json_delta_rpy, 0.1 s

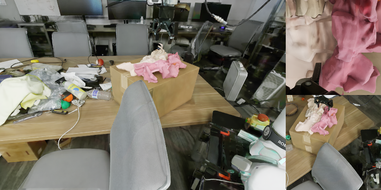R 564 -216 433, 0 2 -100, -93 36 1, 87. Camera 297 518 633, 37 -73 -57, -88 -47 3

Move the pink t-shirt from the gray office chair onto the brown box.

{"arm": {"position": {"x": 0.3, "y": -0.2, "z": 1.8}, "rotation": {"roll": 0.2, "pitch": 0.1, "yaw": 0.0}}}
